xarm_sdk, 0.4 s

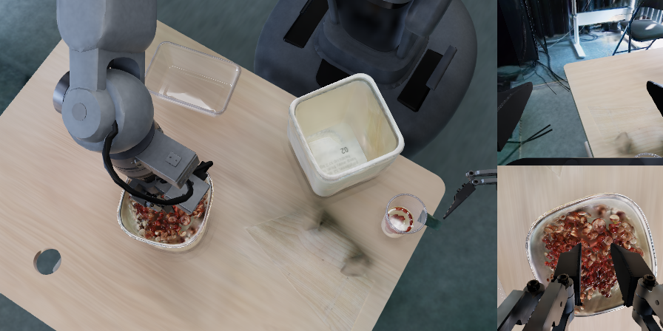R 577 -59 181, 1 17 -98, 100 -1 0, 27. L 419 339 252, 93 -25 -28, -26 -96 -1, 98. Camera 723 165 1103, -26 -17 -95, -53 85 0
right.set_servo_cartesian([576.9, -58.8, 180.5, 179.8, -10.0, 89.2])
right.set_gripper_position(234)
left.set_servo_cartesian([419.3, 338.9, 252.4, -177.4, -73.8, -17.8])
left.set_gripper_position(850)

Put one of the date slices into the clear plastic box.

right.set_servo_cartesian([584.4, -56.2, 176.5, 180.3, -9.2, 89.9])
right.set_gripper_position(227)
